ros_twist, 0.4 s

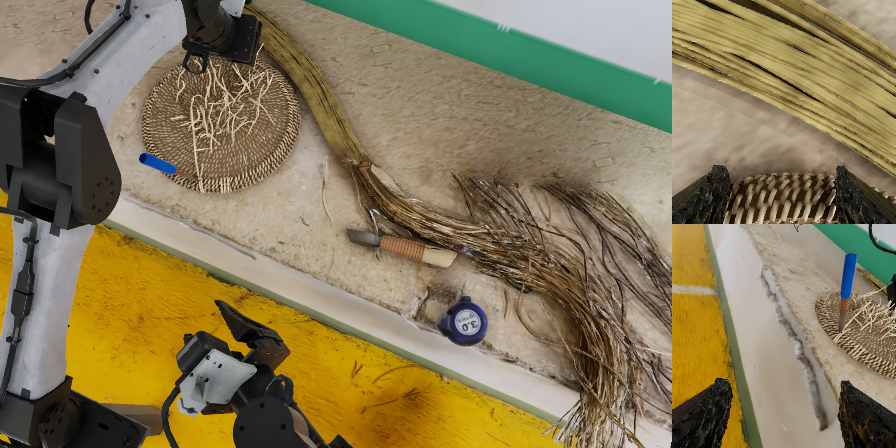R 183 180 97, 44 87 -24, 88 -35 32, 56. L 593 367 21, 40 6 -92, 18 -98 1, 56. Camera 153 2 749, 30 13 -94, 40 -92 0

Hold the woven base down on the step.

right_twist: {linear: {x: -0.002, y: 0.021, z: -0.007}, angular: {x: 0.02, y: -0.04, z: 0.04}}
right_gripper: {position: 0.055}
left_twist: {linear: {x: -0.001, y: 0.000, z: -0.009}, angular: {x: 0.00, y: 0.00, z: 0.00}}
left_gripper: {position: 0.055}
